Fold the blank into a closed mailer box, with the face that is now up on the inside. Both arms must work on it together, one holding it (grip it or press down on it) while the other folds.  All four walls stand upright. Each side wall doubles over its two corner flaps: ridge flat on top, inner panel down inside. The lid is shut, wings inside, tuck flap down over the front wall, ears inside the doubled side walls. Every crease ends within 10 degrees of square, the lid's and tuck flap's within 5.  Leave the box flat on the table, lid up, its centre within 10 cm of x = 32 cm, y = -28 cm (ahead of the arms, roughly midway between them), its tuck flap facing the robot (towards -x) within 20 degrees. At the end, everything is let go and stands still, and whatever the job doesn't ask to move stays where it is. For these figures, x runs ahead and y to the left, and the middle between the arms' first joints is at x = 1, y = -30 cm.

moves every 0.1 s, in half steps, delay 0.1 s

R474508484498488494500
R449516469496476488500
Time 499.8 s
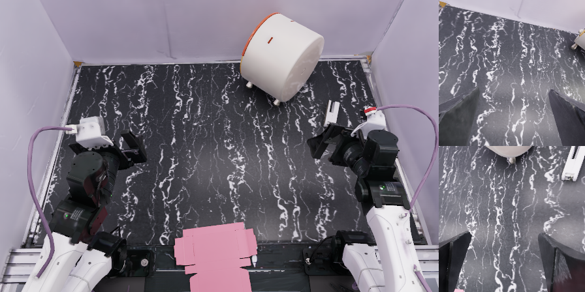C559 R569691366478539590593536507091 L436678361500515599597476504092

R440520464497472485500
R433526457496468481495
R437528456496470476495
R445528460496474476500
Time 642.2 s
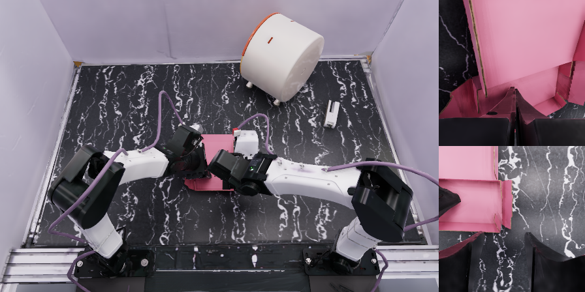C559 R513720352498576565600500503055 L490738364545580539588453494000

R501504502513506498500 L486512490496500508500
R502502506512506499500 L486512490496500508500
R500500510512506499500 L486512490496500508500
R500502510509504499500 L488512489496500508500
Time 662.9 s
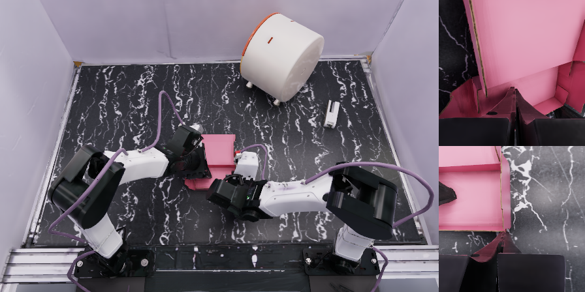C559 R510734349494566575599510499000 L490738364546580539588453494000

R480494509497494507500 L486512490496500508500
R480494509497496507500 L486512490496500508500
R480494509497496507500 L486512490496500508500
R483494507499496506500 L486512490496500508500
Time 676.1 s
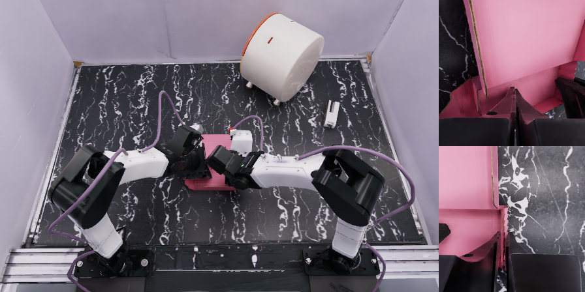C559 R511735362499577563600500501009 L490738364546580539588453494000

R499500498 L486512490496500508500
L486512490496500508500
L488512489496500508500
L488512489496500508500
L486512490496500508500
L486512490496500508500
L486512490496500508500
L488512489496500508500
L488512489496500508500
L486512490496500508500
L486512490496500508500
L486512490496500508500
L488512489496500508500
R498500501 L486512490496500508500
R498500501 L486512490496500508500
L486512490496500508500
L488512489496500508500
L486512490496500508500
L486512490496500508500
L486512490496500508500
L488512489496500508500
L488512489496500508500
L486512490496500508500
L486512490496500508500
R497500500500500503492 L486512490496500508500
R498500501500500503492 L486512490496500508500
R500502500500500500495 L486512490496500508500
R499502498500500500495 L486512490496500508500
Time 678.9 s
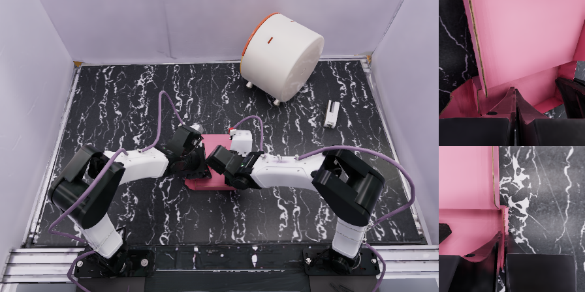C559 R510734362499577564600501501006 L490738364546580539588453494000

R499502498500500500495 L488512489496500508500
L488512489496500508500
L488512489496500508500
L486512490496500508500
L486512490496500508500
L486512490496500508500
L486512490496500508500
L486512490496500508500
L486512490496500508500
L486512490496500508500
L488512489496500508500
L486482490503496508500
L485452493507492507500
L451424493518480512514
L423396495529470514514
L419394510537472508519
L427406524541478503507
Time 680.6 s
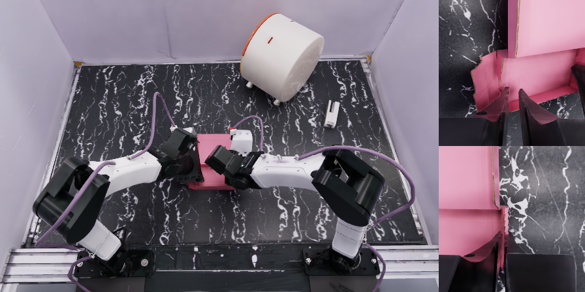C559 R511734363499577564600501500006 L481733360534583544593462499014

L425440525537482504511
L422462525532486504507
L448460527529492499505
L466460536528498495500
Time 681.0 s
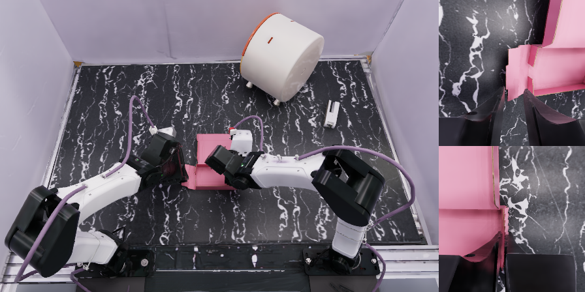C559 R511734363499577564600501500006 L468729359524580554595469504026

L480468538525500490500
L488474535522502490500
L507474539522502487500
L529466545526506484500
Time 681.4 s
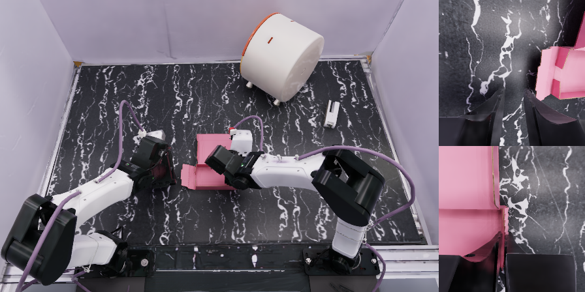C559 R511734363499577564600501500006 L460733358519581555596473506026

L538468547526506482500
L536474545525504483500
L533470540522504482500
L531462537522504482500
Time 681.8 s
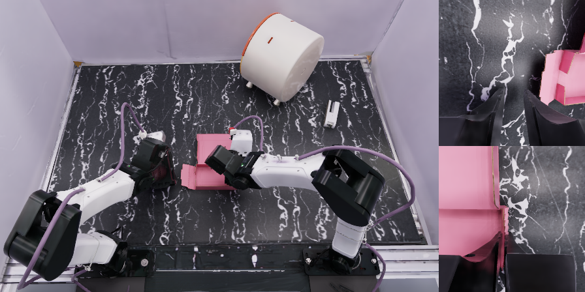C559 R511734363499577564600501500006 L460735359520580556596473505026

L529458531522504482500
L524462524522504482500
L523462523520504483500
L527456528522502482500
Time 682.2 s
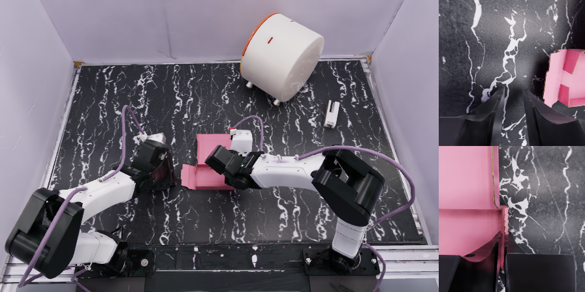C559 R511734362499577564600501500006 L460737359520580557596473505026

L528454529520504483500
L528454529520504483500
L526454531520502483500
L526454531520502483500
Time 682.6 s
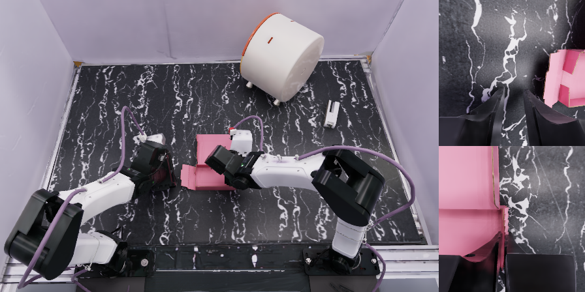C559 R510734362499577564600501500006 L460737359520580557596472505026

L525456529520502486500
L523464526516502489500
L515476519511502492500
L510488510505500494500
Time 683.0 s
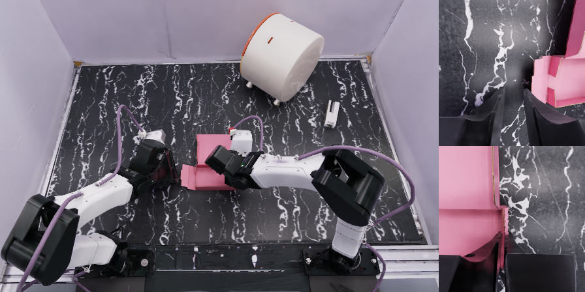C559 R510735362499577564600501500006 L462733362525574562595467501026

L506492505
L502496503
hold
hold
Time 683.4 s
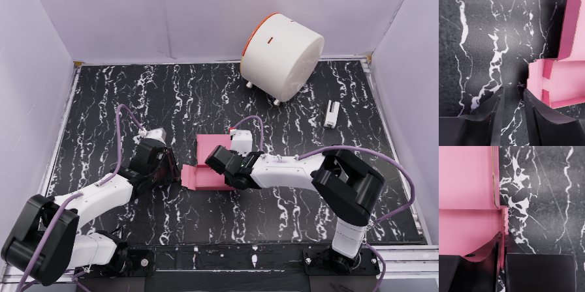C559 R510735362499577564600501500006 L463732363526573564594466500026

hold
L505500504500498493486
L510502508500498486486
L513510508499498484485
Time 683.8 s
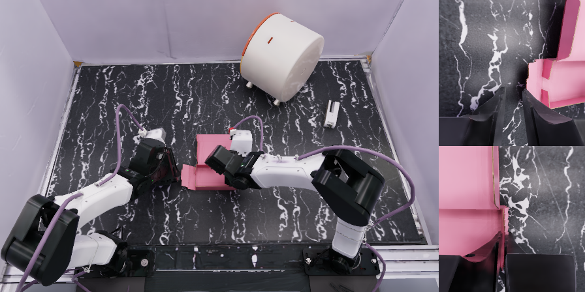C559 R510735362499577564600501500006 L464731363527572564593464501018

L512522506498498487494
L500534497495498493500
L490538490493498497500
L494530487
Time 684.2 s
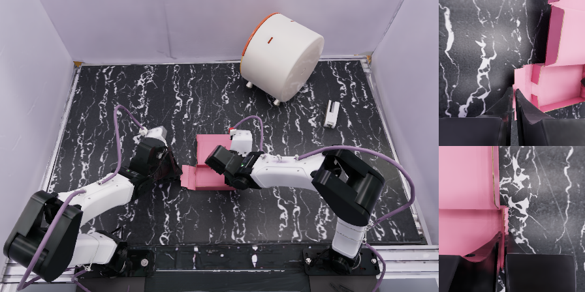C559 R510735362499577564600501500006 L467731364532569565591458500004

L501524492
L502518489496498508500
L500516486494498516500
L500512486495498521500
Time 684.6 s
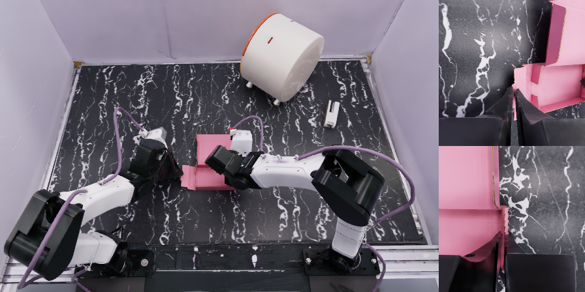C559 R510735362499577564600501500006 L468732364533568565590456500004

L498508490494496523500
L496498498496494522500
L497496502498494521500
L496500501497492524500
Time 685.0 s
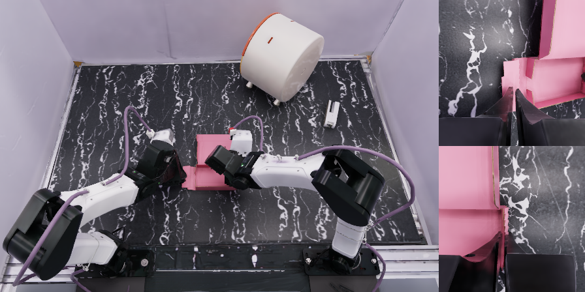C559 R510735362499577564600501500006 L471731362531570564592462498004

L494504499496492525500
L494506499495492528500
L493504500495492528500
L494504499495492535500
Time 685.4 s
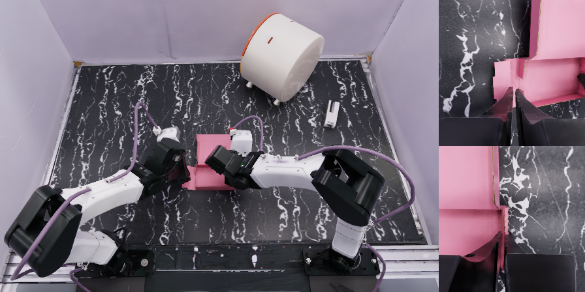C559 R510735362499577564600501500006 L473729362526572565595468497004

L494506499495492538500
L491510497495492535500
L484512499495490528500
L480512499496490522500
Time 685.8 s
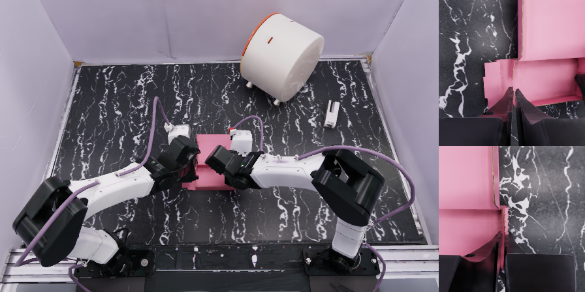C559 R510735362499577564600501500006 L477727362519574564597478497004

L487508502497492517500
L495506503498494514500
L495506503499494513500
L491508504499494513500
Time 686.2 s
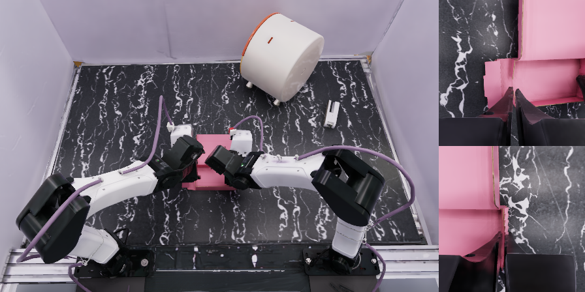C559 R510735362499577564600501500006 L478727362516575564598481498004

L487510502499494513500
L482512503498494511500
L484510501498494511500
L485510503498494511500
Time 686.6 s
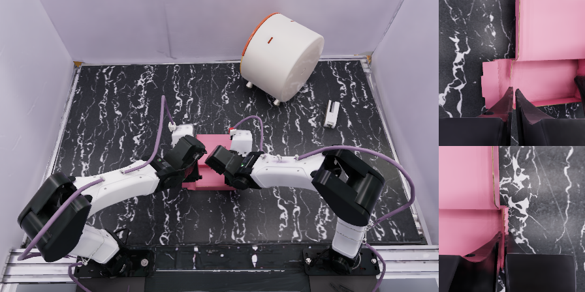C559 R510735362499577564600501500006 L478726362516575564598481498004

L485510503498494511500
L487510502498496511500
L488506501499496508500
L493502500
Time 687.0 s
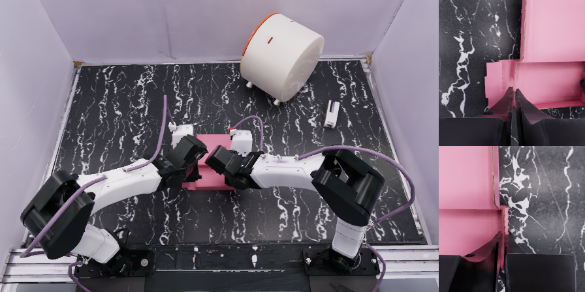C559 R510735362499577564600501500006 L477728363511576564599485500004

hold
hold
hold
hold
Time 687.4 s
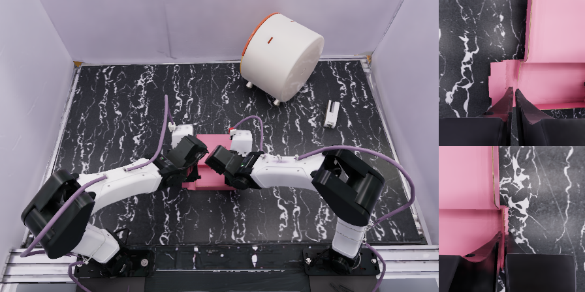C559 R510735362499577564600501500006 L476728363509576564599487501004

L499500496494504487500
L497498492488504476500
L492496489483506468500
L485492486481508462500
L483490480480512458496
L484494477479516456500
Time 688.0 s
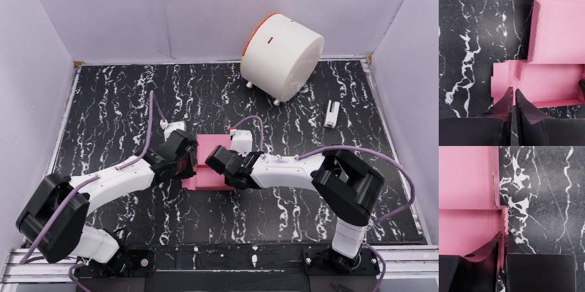C559 R510735362499577564600501500006 L474727364517579559597475505002

L488500479479520456500
L492506481479524456500
L495510482481528455500
L497510482482528454500
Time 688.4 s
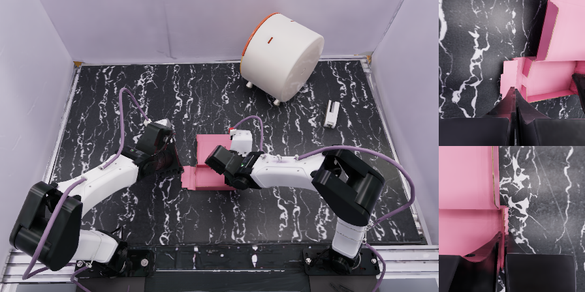C559 R510735362499577564600501500006 L468726364534580550590457508000

L496516481484528453500
L496520476484530453500
L498524480488530455500
L504524485491528455500
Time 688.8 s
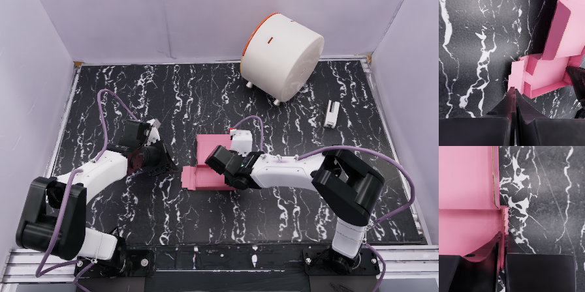C559 R510735362499577564600501500006 L464729365548577542582444509000

L511524485495528457500
L513524484495528457500
L514522485499524467500
L514520488503520473500
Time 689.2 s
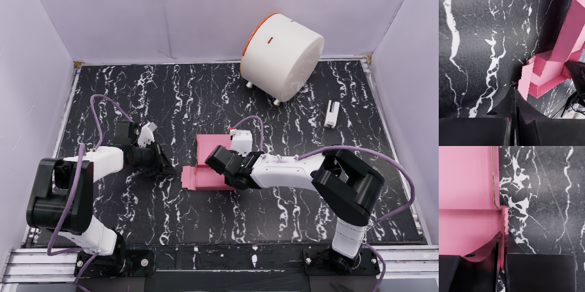C559 R510735362499577564600501500006 L463735365561572533573433509000

L514508488506516481500
L510500486509512484500
L520498486507510485500
L530500487505510487500
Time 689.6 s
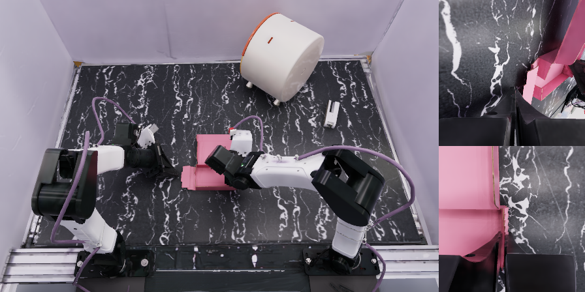C559 R510735362499577564600501500006 L464737366566569532571430506000

L537498484504508488500
L541498481499508488500
L535498480501504494500
L526498484504498502500
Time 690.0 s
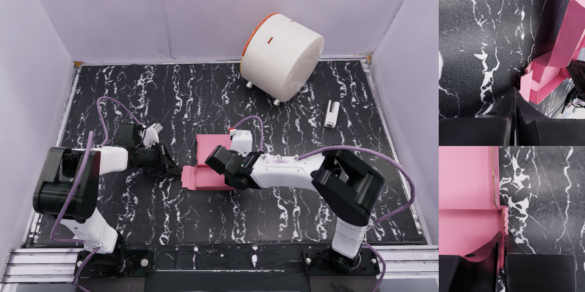C559 R510735362499577564600501500006 L468737366567567532570428503000

L519500485507494510500
L511496485510492515500
L508486490514492517500
L505484494515490519500
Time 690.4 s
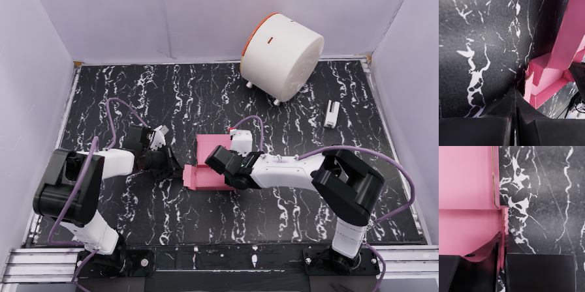C559 R510735362499577564600501500006 L471737365562571534574433503000

L501488492515490521500
L501494487512490524500
L496496483510490525500
L495498482508490526500
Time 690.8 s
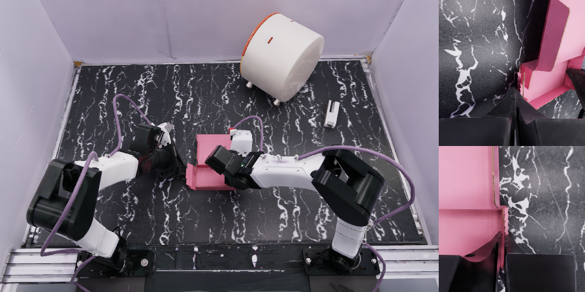C559 R510735362499577564600501500006 L473735366553574542581442501000

L494496485508490526500
L494492487511492526500
L494488492513492525500
L495480496516492526500
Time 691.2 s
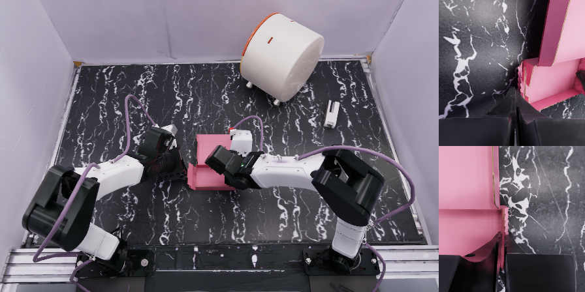C559 R510735362499577564600501500006 L473735363540579546589454501000

L493472505522490531500
L492466510525490536500
L495466511526490533500
L497468509522490528500
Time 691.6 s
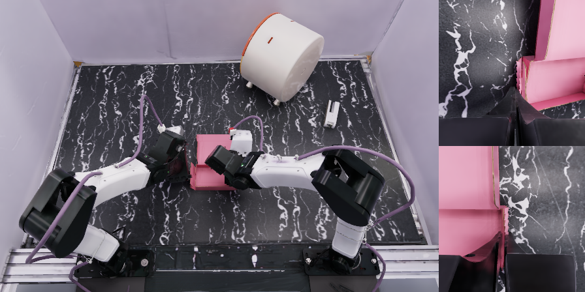C559 R510735362499577564600501500006 L474733363527580553595469499000

L498474504515490519500
L501478502511492509500
L501484502507494503500
L504488502506496501500
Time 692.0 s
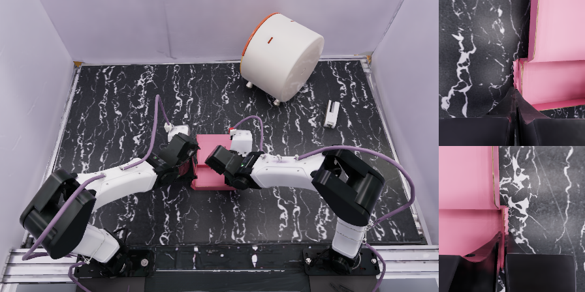C559 R510735362499577564600501500006 L475731363517579559598479499000

L508486501
L511488502
L506490501
L501494502
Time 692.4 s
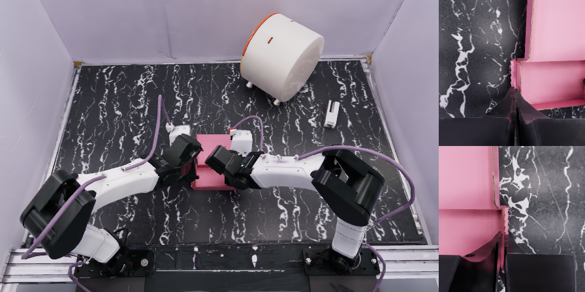C559 R510735362499577564600501500006 L476730363516578561598480500000

L500496500
L501496502
L501496502
L501496502
L501496502
L501496502
L501496502
L501496502
L500496500
L500496500
L500496500
L500496500
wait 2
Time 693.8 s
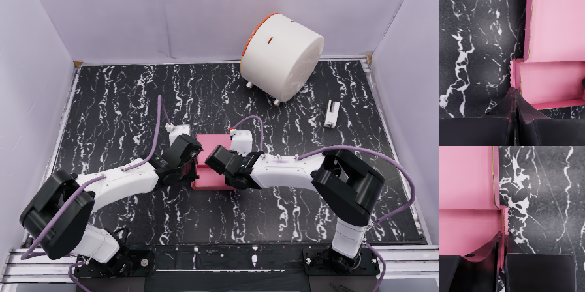C559 R510735362499577564600501500006 L476729363516578561598480500000

hold
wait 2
L501496502507498503514
L502492506515496507507
L501488509522494511513
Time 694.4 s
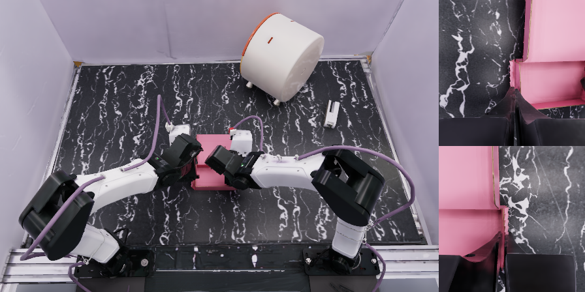C559 R510735362499577564600501500006 L476729363516577562598480500005

L501492509519494509500
L496498508513494508507
L490502507508494504500
L488506504505494504500
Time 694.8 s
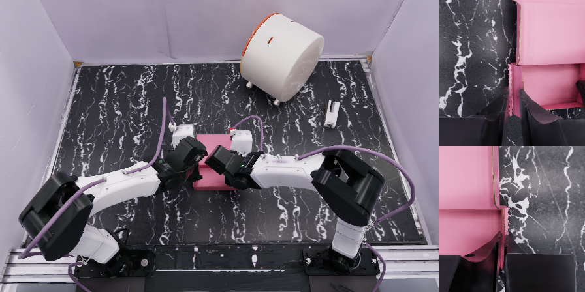C559 R510735362499577564600501500006 L478727364513573567599483499014

L491508501502496503500
L490508500
L491508497
L493508497
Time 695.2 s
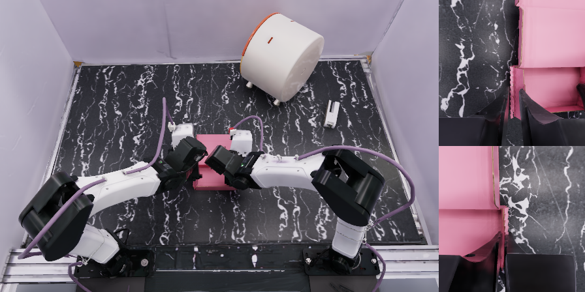C559 R510735362499577564600501500006 L477726364512572569599483500014

L496506498
hold
hold
hold
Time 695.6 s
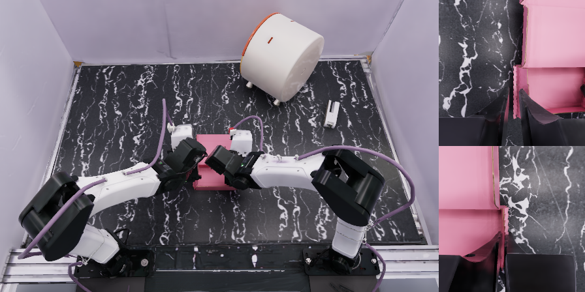C559 R510735362499577564600501500006 L477727364511572569599484501014

hold
L501510487490502500500
L503518476477504499500
L503522469467506498500
L504522468459508497500
L507518475456508499510
L507516483452508502510
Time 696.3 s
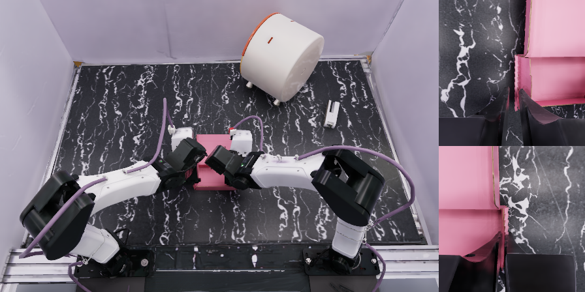C559 R510735362499577564600501500006 L476729361512578561599484501015

L510518486452510504509
L510522486452510504500
L511522495462510505500
L512520499472508502500
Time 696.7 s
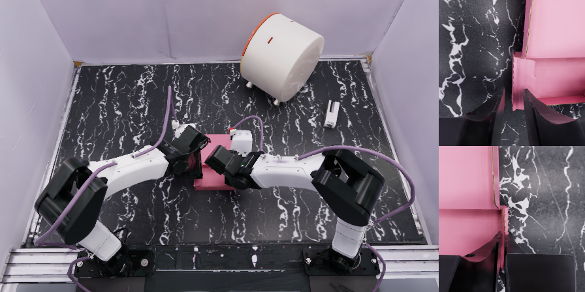C559 R510735362499577564600501500006 L478732361512588546599485503025

L510514500482508503500
L508512501488506501500
L506510505492506499500
L506508505492506499500
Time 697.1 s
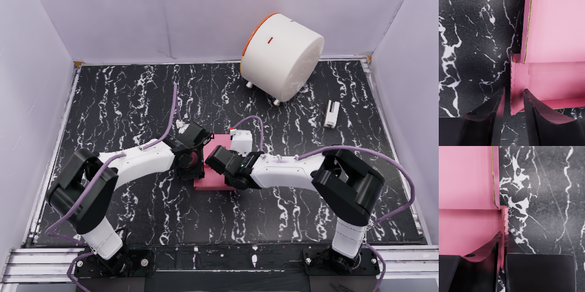C559 R510735362499577564600501500006 L479734362511591540599487502025

L503510508493506500500
L503510508495504503500
L503508508495504506490
L503506508496504508490
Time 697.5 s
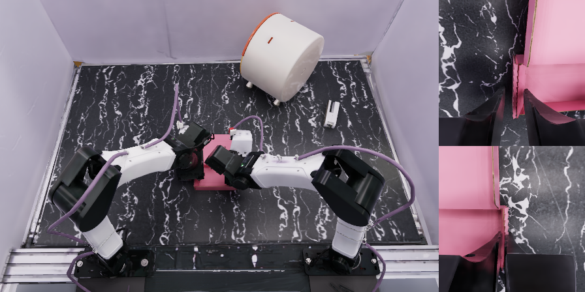C559 R510735362499577564600501500006 L478736361510592538599489502024

L506502508497504507487
L505500507497504507494
L504500502496504505500
L506500501496504505500
